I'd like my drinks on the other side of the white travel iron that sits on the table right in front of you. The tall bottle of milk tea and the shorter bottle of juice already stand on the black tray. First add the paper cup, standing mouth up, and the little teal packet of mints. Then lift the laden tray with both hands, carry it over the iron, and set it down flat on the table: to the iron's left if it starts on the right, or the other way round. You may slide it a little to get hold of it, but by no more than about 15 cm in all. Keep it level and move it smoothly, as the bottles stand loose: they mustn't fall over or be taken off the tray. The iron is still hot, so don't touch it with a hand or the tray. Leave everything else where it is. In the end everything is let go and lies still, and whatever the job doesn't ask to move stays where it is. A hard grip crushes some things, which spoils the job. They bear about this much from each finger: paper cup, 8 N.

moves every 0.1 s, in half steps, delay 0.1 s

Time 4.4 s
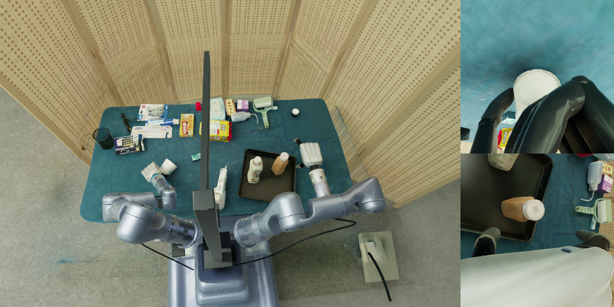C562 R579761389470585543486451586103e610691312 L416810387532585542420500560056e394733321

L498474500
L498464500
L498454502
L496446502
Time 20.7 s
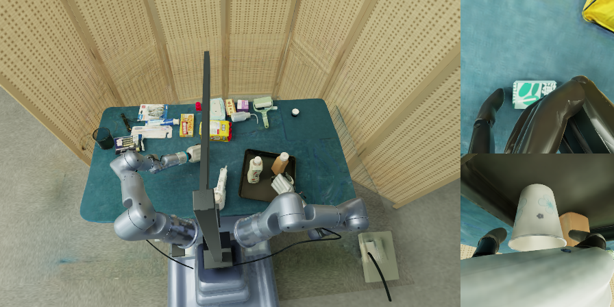C562 R572799370539575554419500558087e607714304 L458815414491597524593499537081e411710353

L498510498
L500510496
L500510496
L500500500
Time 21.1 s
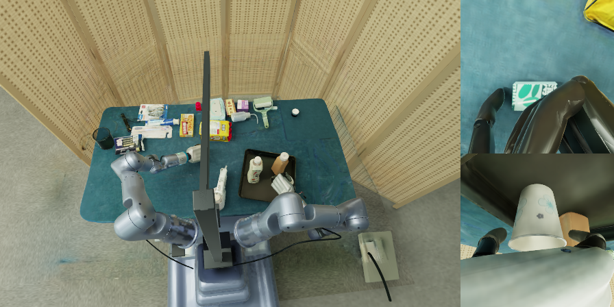C562 R572799370539575554419500558087e607714304 L457816414491597525593499537081e412711353

hold
L500500498
L500498498
L498496500
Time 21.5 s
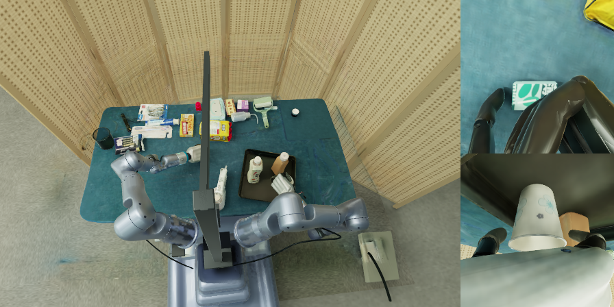C562 R572799370539575554419500558087e607714304 L458816413491597524593499537081e412711353

L498494502
L500496500500500498460
L500500500500500498460
L498502500500500500460
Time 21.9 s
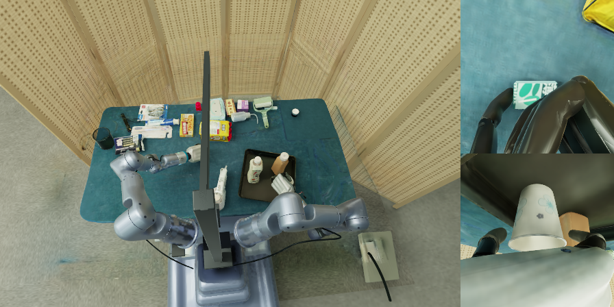C562 R572799370539575554419500558087e607714304 L458815414492597524593499537052e411710353

L498502498500500500460
L500502498500500500460
L500502498500500500460
L502494498
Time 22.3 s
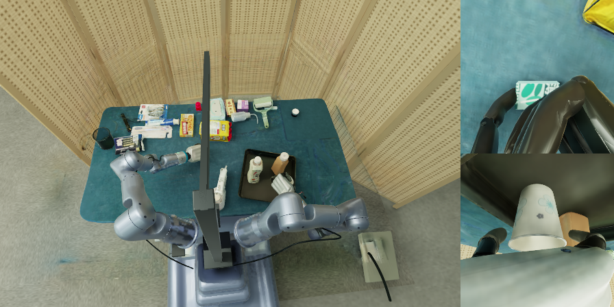C562 R572799370539575554419500558087e607714304 L457815414491597525593499537046e411710353

L500486498
L498470504
L498460506
L500454506
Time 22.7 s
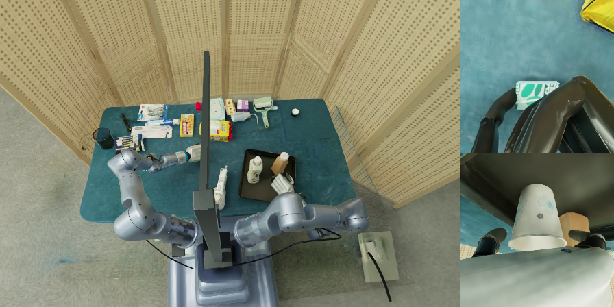C562 R572799370539575554419500558087e607714304 L458811413492597524593499537046e410707353

L498452506
L500470506
L498488506
hold
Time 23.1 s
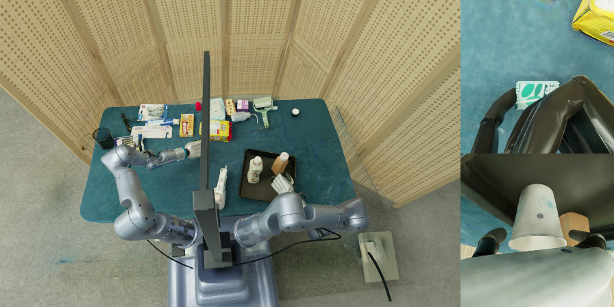C562 R572799370539575554419500558087e607713304 L458804413492597524593499537046e407700354

hold
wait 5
R500478498 L511492489
R500456498 L519482477500498500490
R510446499496506506500 L528472464498494498490
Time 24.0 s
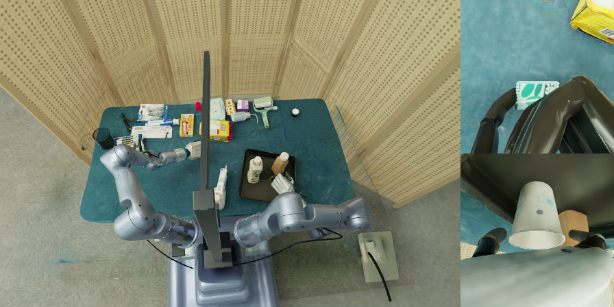C562 R571796370539575554418500558087e608711304 L459803412491596525593499536046e407699354

R518448497491512510500 L529468456498492498490
R516460497492510508500 L524476461496492498490
R514478497489510509500 L524476461496492498490
R518486495487514513500 L532468458
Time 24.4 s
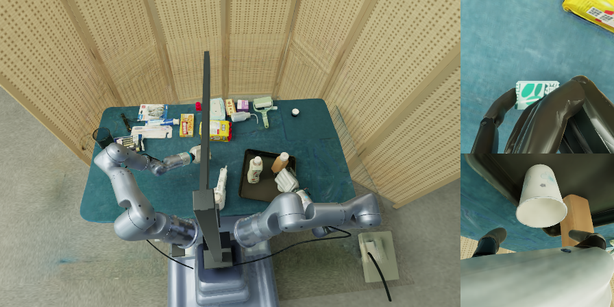C562 R574787369537580548422499563087e610701304 L465797404490596526592499538046e403695352

R520486497489514513500 L543466452496496496490
R512492499494508508500 L522478473
R512496499494508508496 L524480473
R514496497489512511500 L534472464
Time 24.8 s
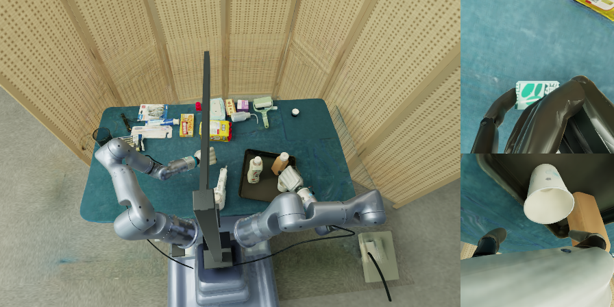C562 R577785369534586539428497569087e611695304 L471792395491597524592499540046e407690354

R520494499487514511500 L547468453
R512496501492510508500 L525480475
R512498501494508508500 L530484474500502500490
R514500499489512513500 L540480462
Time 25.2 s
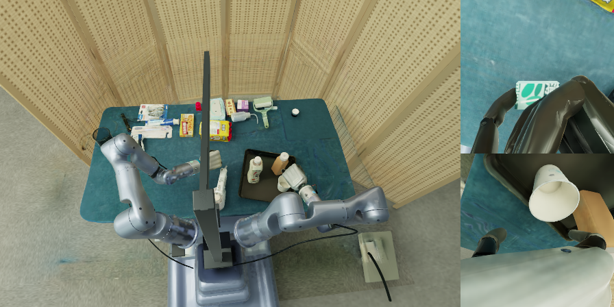C562 R580785368530591530434497575087e611691305 L478786388491596525592499540046e413687357

R522498499487514513500 L555476449498506500490
R512498501494508508500 L534486472
R512500501494508506500 L538492474500506498490
R514502499489512511500 L548494465500510498490
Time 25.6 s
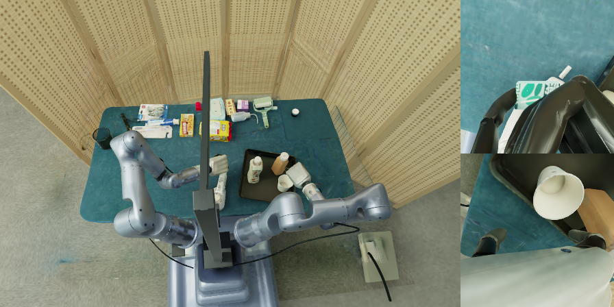C562 R583785368525595521441498580087e611687306 L486783381491596525593499536046e420685359

R520500501487514513500 L563490451498514498490
R512500503494508508500 L538494472500508500490
R512502505494508508500 L540502474500512500490
R514508503489512511500 L550510467500518500490
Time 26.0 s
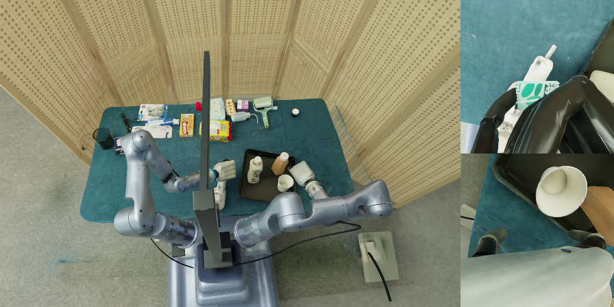C562 R585785368518598513447499585087e610684307 L496782374493597525596499529046e427686360

R520508505487512511500 L562512457500522500490
R512504503492508508500 L542506474500514498490
R514508509494508506500 L541512476500514498490
R509518515489510513500 L552520473500520500490
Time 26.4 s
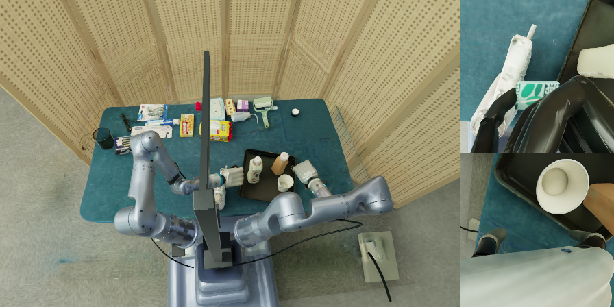C562 R588786369511599504454501589087e610682309 L505784368496596526598499517046e434688360

R513520519487512513500 L564522460498526500490
R509512513494506506500 L541512476500516500490
R505520516492506508500 L541516480500514500490
R501534526487510513500 L553526479500518500490
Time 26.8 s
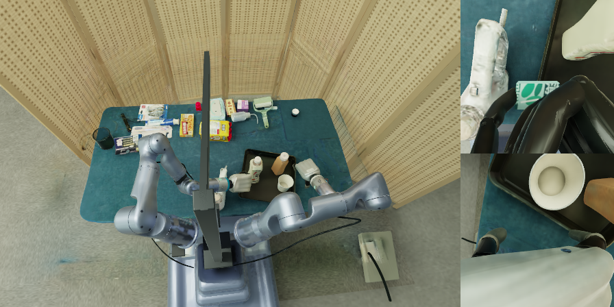C562 R590789372503600497460504592087e609683312 L515787363499597526600499504046e439691360

R502538534487512513500 L564530470500524498490
R501524522494506508500 L541518476500516498490
R501520518494504506500 L543516486498512500490e532512494
R499526522492506508500 L559522491500512500490e543516490
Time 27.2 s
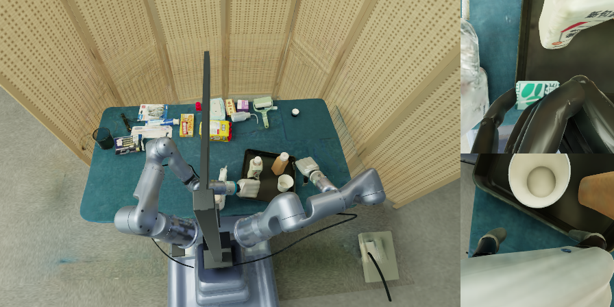C562 R590795377494599490466508594087e609686317 L524792359503597526600499492046e445695359

R499532526492506508500 L571524488502514500490
R499520516496504506500 L543518484498510500490
R500510508 L542516502500502500490
R500508506498500500500 L555524517500496500490
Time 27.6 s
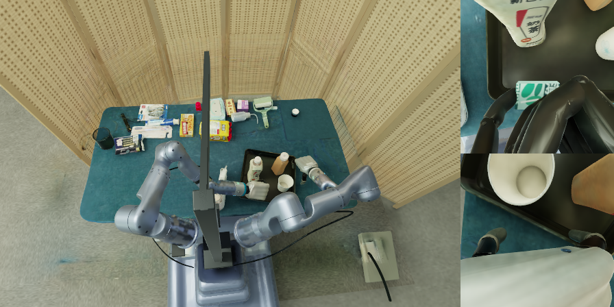C562 R589800380489598486469510595087e608690321 L535796358504596526599499486046e452699357

R498508506498502502500 L561522513498496498490
R500504504 L540536506498496500490
L524544505
L516542501500498500490
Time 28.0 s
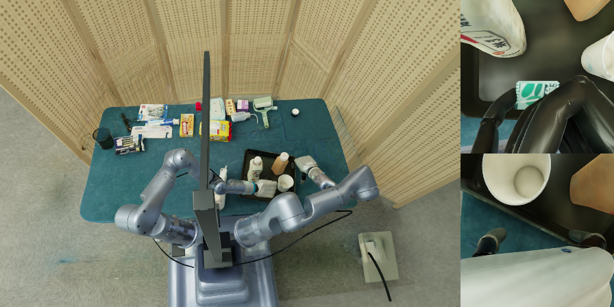C562 R589801381488598485470511595087e607690322 L545802362504596526599499489046e458706353

L512530501e513526485
L506526498
L504522500
L500520498
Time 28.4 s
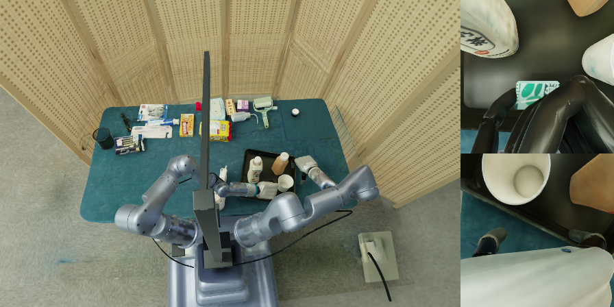C562 R589801381488598485470511595087e607690322 L547808362504596526599499490046e460712350

L500516498
L500516500
L500514500
L500514500e508506492
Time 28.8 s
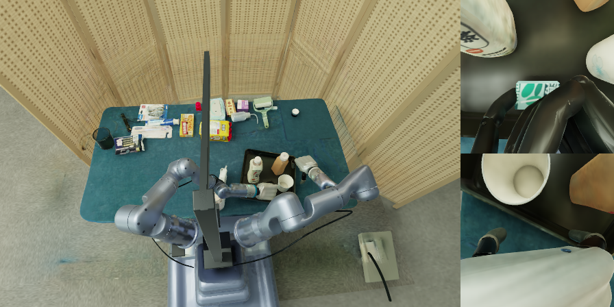C562 R589801381488598485470511595087e607690322 L547812362504596526599499490046e460715349

L500514500e510504493
L502506500502502500530
L502502498500500500530
L502500500500500500523
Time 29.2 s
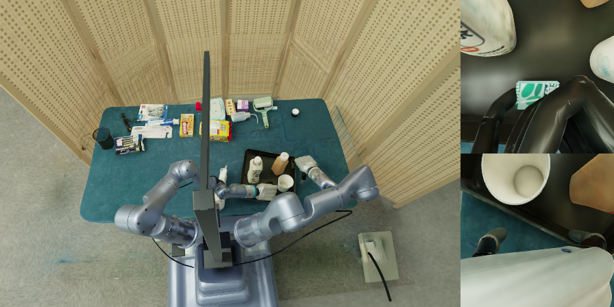C562 R589801381488598485470511595087e607690322 L547814362504597526600499490054e461716348

L502500500500500500506
hold
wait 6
L500476500
L500454500
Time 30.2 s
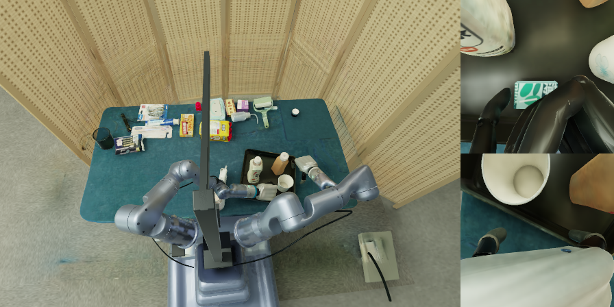C562 R589801381488598485470511595087e607690322 L547813361504597526599499490065e461714349

L506422506498500500500
L512404505496502500500
L520390505496502498507
L524390503494504500507
